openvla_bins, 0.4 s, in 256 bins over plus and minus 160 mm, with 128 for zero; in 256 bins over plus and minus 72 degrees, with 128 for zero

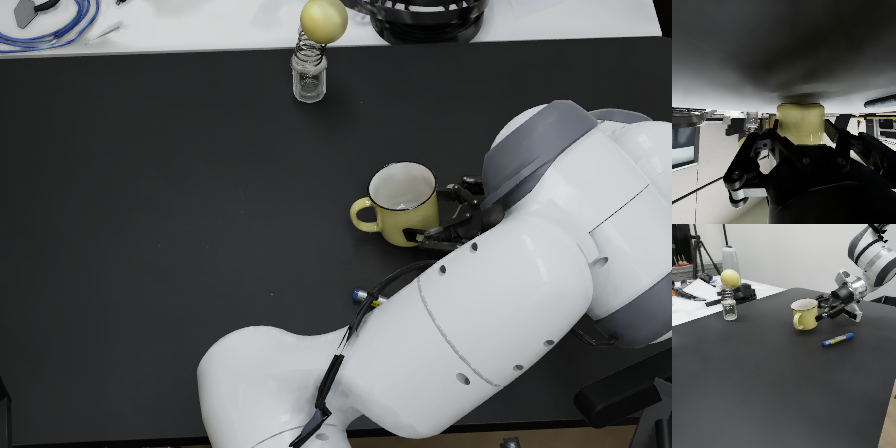R 116 -14 1523, -81 -8 59, -47 70 -54, 79. Camera 1241, 0 -61 -79

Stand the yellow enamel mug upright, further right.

128 126 125 128 128 129 119
